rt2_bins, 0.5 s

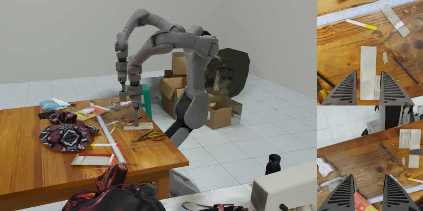R 402 -208 134, 0 1 -100, 26 97 1, 85. L 388 16 39, -2 0 -100, -24 -97 1, 66. Camera 872 1751 803, -32 -88 -34, -94 34 0

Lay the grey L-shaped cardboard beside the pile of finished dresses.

0 128 127 127 127 128 128 73 128 128 128 128 128 128 110
